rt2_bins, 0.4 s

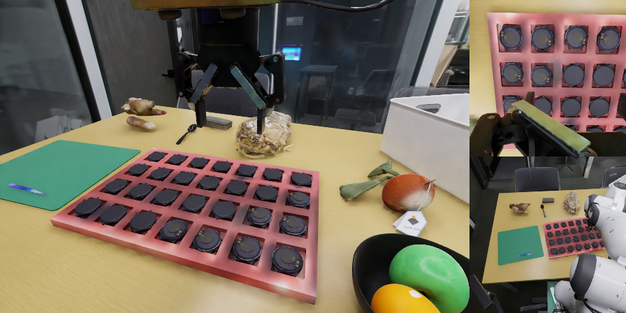R 437 -189 204, 0 0 -100, -16 99 0, 84. Camera 156 -345 330, 78 41 -47, 46 -89 -2

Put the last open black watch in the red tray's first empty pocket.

1 128 128 128 128 128 128 0
